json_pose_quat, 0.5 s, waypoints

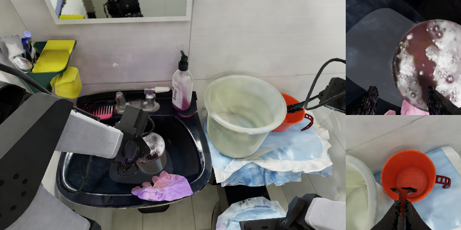R 299 -387 264, 73 -9 -68, -33 -92 -23, 7. L 261 146 71, 39 1 -92, 51 -84 20, 49. Camera -52 52 667, 61 -6 -79, -8 -100 1
{"right": {"position": [0.299, -0.387, 0.264], "rotation": [0.037, -0.894, 0.202, -0.397], "gripper": 0.007}, "left": {"position": [0.261, 0.146, 0.071], "rotation": [0.050, 0.939, 0.280, 0.193], "gripper": 0.049}}

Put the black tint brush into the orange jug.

{"right": {"rotation": [0.037, -0.894, 0.203, -0.397], "gripper": 0.000}, "left": {"position": [0.271, 0.159, 0.075], "rotation": [0.017, 0.930, 0.288, 0.227], "gripper": 0.050}}
